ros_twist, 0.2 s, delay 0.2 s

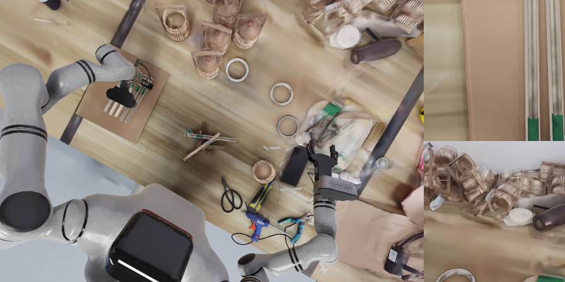R 429 -332 197, 79 20 -58, 25 -97 1, 66. L 312 343 15, 0 0 -100, 0 100 0, 22. Camera 295 20 961, -5 -3 -100, 50 -86 0

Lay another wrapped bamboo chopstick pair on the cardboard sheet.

right_twist: {linear: {x: 0.000, y: 0.000, z: 0.000}, angular: {x: 0.00, y: 0.00, z: 0.00}}
right_gripper: {position: 0.066}
left_twist: {linear: {x: -0.006, y: -0.008, z: 0.122}, angular: {x: -0.01, y: 0.01, z: 0.00}}
left_gripper: {position: 0.023}
